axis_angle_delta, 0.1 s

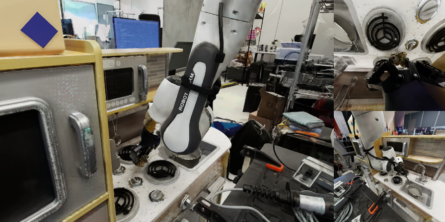R 677 14 121, 43 3 -90, -11 99 -1, 49. Camera 221 402 533, 61 -70 -35, -74 -67 4

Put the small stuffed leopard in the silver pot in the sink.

position: -2.7 -4.5 2.4; rotation: -0.15 0.78 -0.61 5.1; gripper: 0.9
